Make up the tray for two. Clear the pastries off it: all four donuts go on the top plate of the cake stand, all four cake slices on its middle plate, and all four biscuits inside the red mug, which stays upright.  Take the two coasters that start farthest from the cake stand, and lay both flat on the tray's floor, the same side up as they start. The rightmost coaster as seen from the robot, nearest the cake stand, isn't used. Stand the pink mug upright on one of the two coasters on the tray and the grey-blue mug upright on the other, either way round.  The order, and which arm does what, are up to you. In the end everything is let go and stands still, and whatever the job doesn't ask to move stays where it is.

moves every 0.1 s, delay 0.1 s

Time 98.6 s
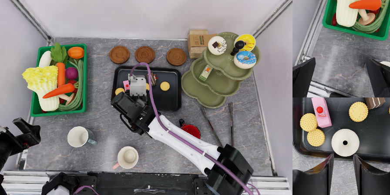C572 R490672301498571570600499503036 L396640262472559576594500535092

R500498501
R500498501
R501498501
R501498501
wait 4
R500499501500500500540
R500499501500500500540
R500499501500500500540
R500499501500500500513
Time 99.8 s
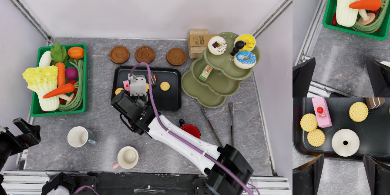C572 R490672301498571570600499503078 L396640262472559576594500535092

R501499501500500500508
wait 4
R500506502
R500513505
R500518507
R499524509
R500530510
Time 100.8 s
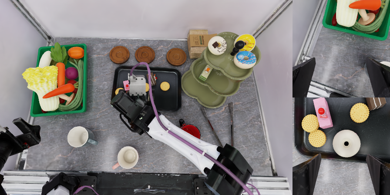C572 R490673302498571571600500503086 L396640262472559576594500535092

R502532510
R502532509
R503532509
R502531508
R503531507
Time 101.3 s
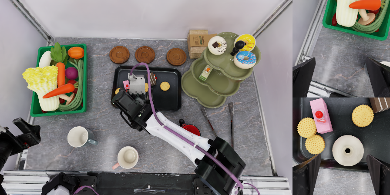C572 R489680306497570571600500503086 L396640262472559576594500535092

R503529506
R504528506
R504523504
R504519502
R505516500
